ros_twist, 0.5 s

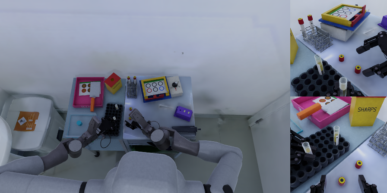R 376 82 47, 57 60 -57, 73 -68 2, 59. L 368 169 49, 66 -67 -34, -71 -71 0, 11. Camera 30 -1 1134, 40 1 -92, 2 -100 0

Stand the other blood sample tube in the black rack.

right_twist: {linear: {x: -0.012, y: -0.061, z: 0.016}, angular: {x: -0.11, y: -0.43, z: 0.56}}
right_gripper: {position: 0.060}
left_twist: {linear: {x: 0.000, y: -0.001, z: 0.001}, angular: {x: 0.00, y: 0.00, z: 0.00}}
left_gripper: {position: 0.000}
